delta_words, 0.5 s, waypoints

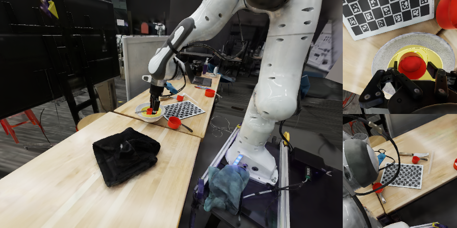R -81 417 686, -15 98 -10, 27 -6 -96, 73. Camera 474, 4 52 85, 100 -8 0

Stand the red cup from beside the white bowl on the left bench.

R right 28 up 47 near 6 cw 4 close 1
